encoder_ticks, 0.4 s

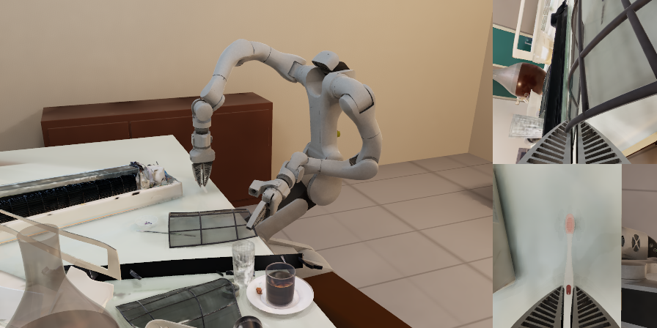R joints 33 -1 -142 -82 -105 41 -43, 517 -85 51, 0 -11 -99, -100 -2 0, 10. L joints 111 2 27 -122 84 66 -6, 453 334 44, 75 59 -30, -8 -37 -93, 5. Camera 963 1684 803, -32 -88 -34, -94 34 0
2421,2032,428,1119,857,2513,1561,10,3312,2072,2352,656,3002,2800,1980,5

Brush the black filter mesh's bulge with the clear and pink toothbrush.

2413,2027,426,1118,856,2509,1569,0,3292,2081,2375,667,2988,2840,1993,0
